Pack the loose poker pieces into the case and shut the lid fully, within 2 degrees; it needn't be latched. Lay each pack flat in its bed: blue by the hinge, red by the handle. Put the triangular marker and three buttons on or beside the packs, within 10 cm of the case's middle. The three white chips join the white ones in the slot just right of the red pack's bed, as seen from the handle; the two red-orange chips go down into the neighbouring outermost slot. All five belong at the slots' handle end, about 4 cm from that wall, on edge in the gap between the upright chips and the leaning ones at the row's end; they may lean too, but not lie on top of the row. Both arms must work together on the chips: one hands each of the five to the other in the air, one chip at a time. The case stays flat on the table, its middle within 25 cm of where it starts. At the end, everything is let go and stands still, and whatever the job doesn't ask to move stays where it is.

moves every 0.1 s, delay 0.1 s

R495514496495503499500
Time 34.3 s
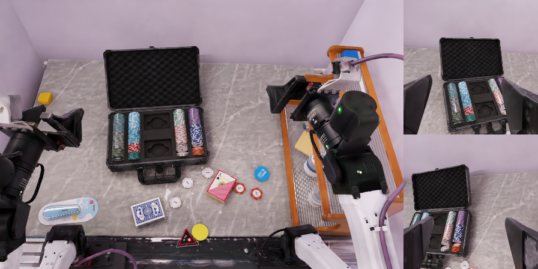C559 R556630365475509596593530521086 L432628345516495598597480483086

R490528492490505499500
R489535491487507498500
R492545492484511498500
R497545492484514497500
R498543493485515497500
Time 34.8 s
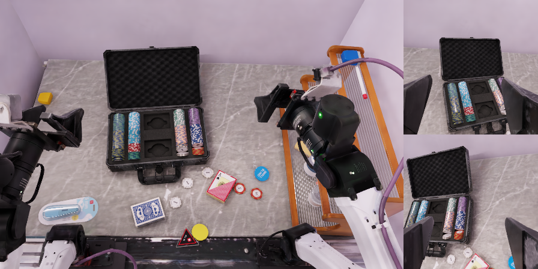C559 R550640362476521595594530517086 L432628345516495598597480483086

R498545492484515497500
R499545492484517497500
R499543493484516497500
R497547492483516496500
R498548491483516496500
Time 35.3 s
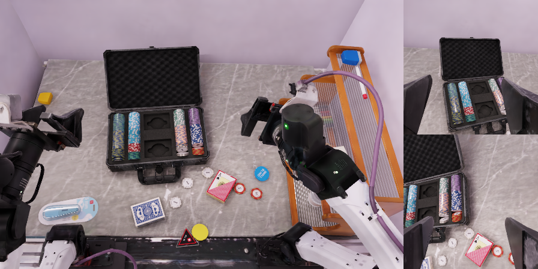C559 R544654357486539591596529503086 L432628345516495598597480483086

R498543490485515496500
R497545489485515496500
R498545488485515496500
R498541489487514496500
R498543488486514495500
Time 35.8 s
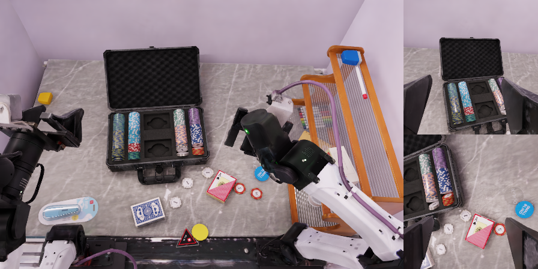C559 R538670354497558582596524486086 L432628345516495598597480483086

R497544487485514495500
R497541487486513495500
R497541487486513494500
R496541486486513495500
R496537487487512495500
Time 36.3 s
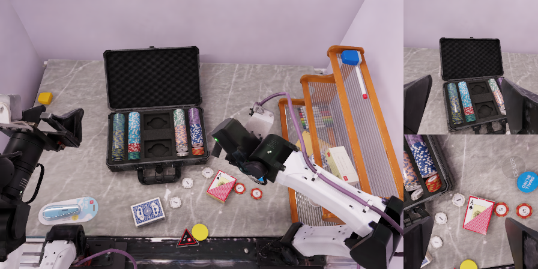C559 R533686350509572569595516472086 L432628345516495598597480483086

R494538486486512495500
R492539484486512496500
R491535484486510497500
R492536486488509498500
R494533488490508499500
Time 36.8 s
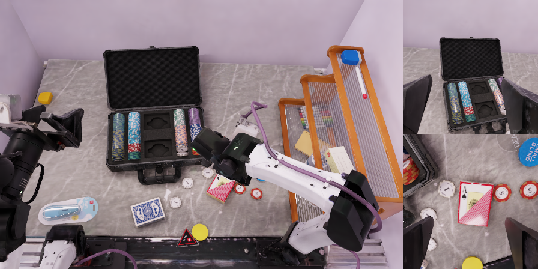C559 R529702346520582553591504459086 L432628345516495598597480483086

R496532490492507498500
R498525491495505498500
R501524493497503498500
R502520495
R503520497
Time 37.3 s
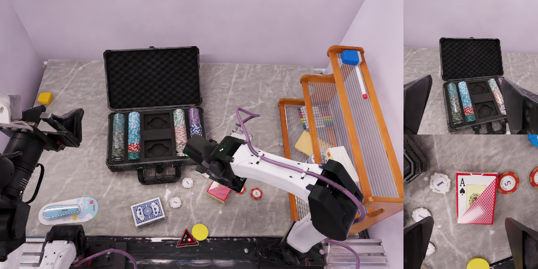C559 R527712344523586546589501454086 L432628345516495598597480483086

R503518497
R503517498
R503515497
R504514497
R504514497498501497500
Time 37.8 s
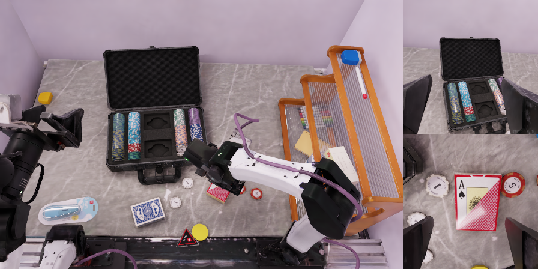C559 R526717344522586546588502453086 L432628345516495598597480483086

R505513497498501497500
R505511497498501497500
R506508496499501497500
R507505496499501497500
R507504496499501497500
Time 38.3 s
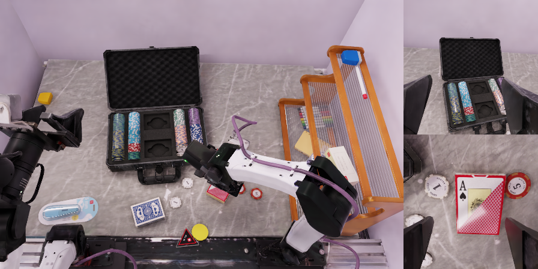C559 R525720344522586545588502453086 L432628345516495598597480483086

R507504496499501496500
R508504496499501496500
R507504496499500496500
R507503497499500497500
R505501498
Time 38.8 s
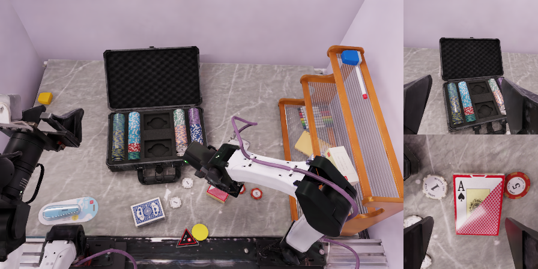C559 R526720344523586545588502453086 L432628345516495598597480483086

R504500499
R503499500
R502499500
hold
hold
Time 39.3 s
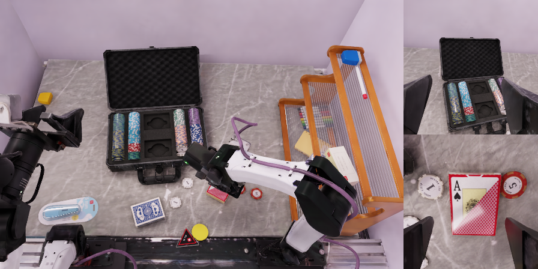C559 R527721343524587544588500453086 L432628345516495598597480483086

hold
hold
R503510502501501499500 L505509497497503503500
R506521503501503499500 L509519495494507507500
R505525503 L513527492492510510500
R501522504 L515532490490512512500
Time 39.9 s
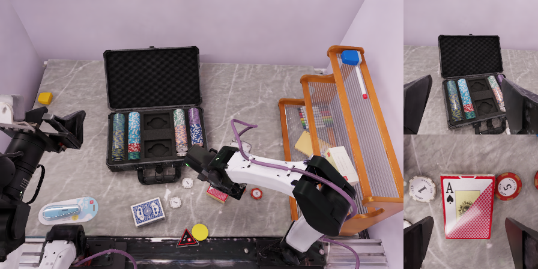C559 R529724342527586543588496452086 L433630344519498598596482481086

R494512507503501504500 L517536489490513513500
R494507507503501504500 L518536488490514513500
R494504507502501503465 L518537487490514514500
R495502506502501503465 L516536487490513514500
R496501505502501502475 L516536487490513514500
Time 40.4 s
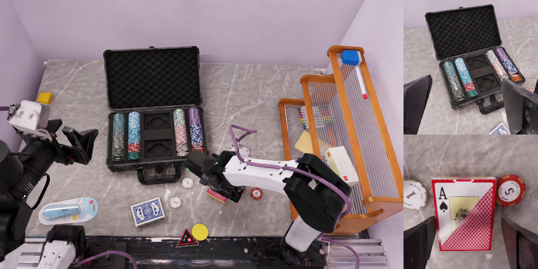C559 R529729342527586543588497452077 L438640342530512595595490471086

R498501504501501502487 L513537488490512514500
R498501504501501501487 L511537489490511514500
R498501504501501501487 L509537491490510514500
R498486504 L508534492491509513500
R498471503 L507532494492508512500
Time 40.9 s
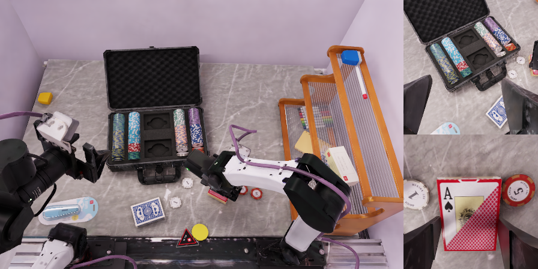C559 R529729342526586544588498452065 L446652337545529584588499453086

R498456503 L505529495492506511500
R497457504502501502490 L502521497495504509500
R497450505502499503490 L503521497495504509500
R499448503 L504523496494505510500
R500449502501498501490 L505524496494506510500
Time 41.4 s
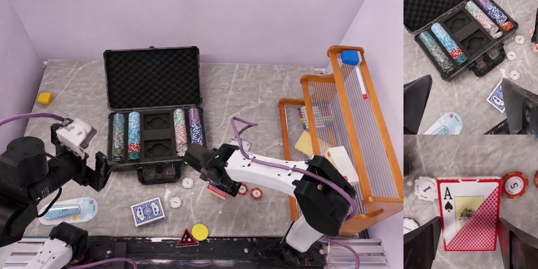C559 R528720343526586544587498451065 L449660335549540577584503445086

R496447503501494501490 L507528494493507511500
R496448503501490500490 L507532494492508512500
R493454504500485498490 L508534492491509513500
R490460507500481497490 L509535492491510513500
R486470508500476497490 L509535492491510514500
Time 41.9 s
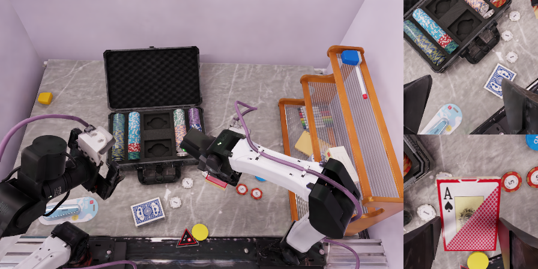C559 R525705345523586546590499457065 L454669332553553566576506435086

R483479510500473496490 L509535491491510514500
R479486511500470496490 L509534491491511513500
R473489514500469497490 L509534491491510513500
R468489516500468499490 L508534491492511513500
R465488517500468500490 L509533490492511513500
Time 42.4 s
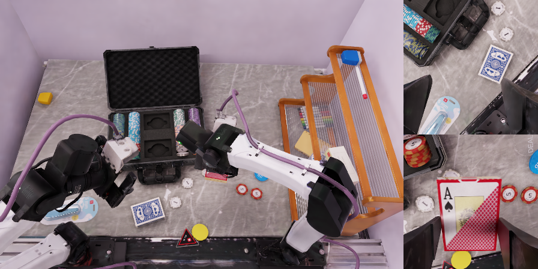C559 R522702348518585549598491481065 L459680329552567553566507425086

R463487517500467501490 L509533489492512513500
R463487517501467501490 L509532490492511513500
R462487517501467502490 L509533490492512512500
R462486517501467502490 L509532490492512512500
R461486517501467503490 L510532490492512511500
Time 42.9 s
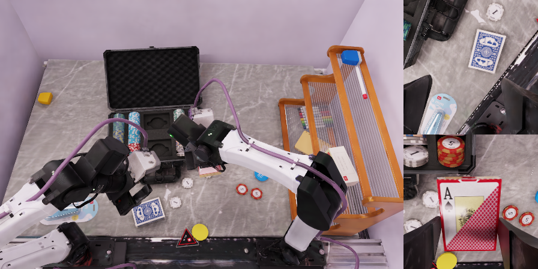C559 R514703353505586551597483517065 L464694325546582533552506415086

R461485518501467503490 L512529491493513510500
R462485519501467503490 L512530492494512508500
R462484519501467503490 L511532492494511507500
R461484519501466503490 L510535493495510505500
R461484518501466504490 L510538494496509503500
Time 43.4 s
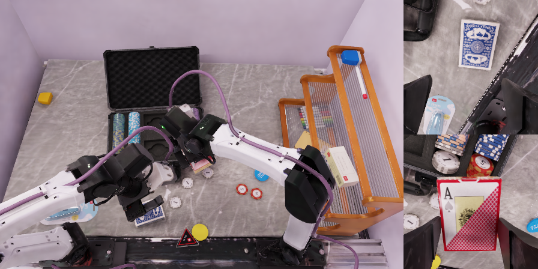C559 R505703358493588548585480549065 L468706322536591519541503409086

R461484518501466504490 L509542496498507501500
R461483518502466504490 L508544498499505499500
R461483518502466504490 L508529500501504497500
R461483517502466504490 L508514502501503496500
R462483517501466504490 L509501503502503495500
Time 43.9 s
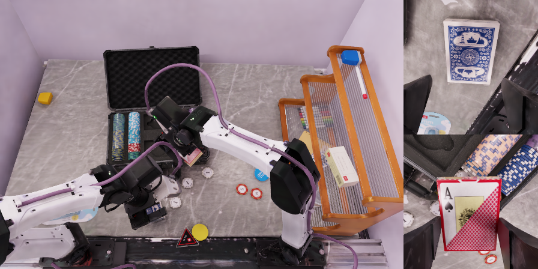C559 R496703363482589541562479575065 L468722320531594513537501407086

R463483516501466504490 L507498501501503496500
R465483514500466503490 L504499498500503497500
R467484512500466502490 L502500497500503498500
R467484511500466502490 L501500497
R468485510499466502490 L500500498
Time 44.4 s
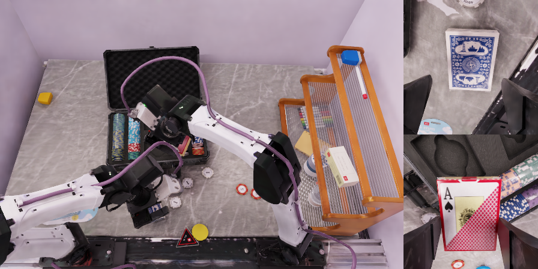C559 R487703368473590533537478591065 L470722321534593515535502407086

R469485510499466502490
R470485509499466502490
R473491505499469502490
R477496501498472502490
R483496497498479503490
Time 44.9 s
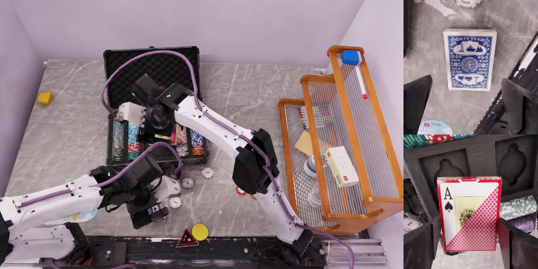C559 R477704374468592521501478598065 L470722321535593514534501406086

R486497494498485505490
R487495494499489506490
R486494494499492508490
R485495495500493508490
R483494495500494509490
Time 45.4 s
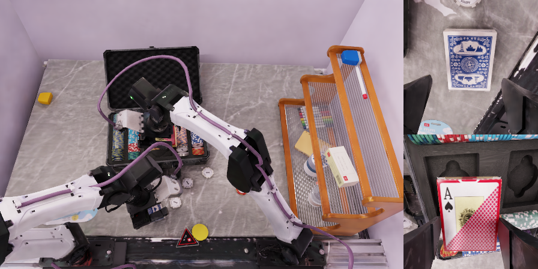C559 R477709373470594515490481598065 L470722321535593514534501406086

R482491496501494510490
R480489497502494510490
R481487497502494510490
R481482497502495511490
R482480497502495511490
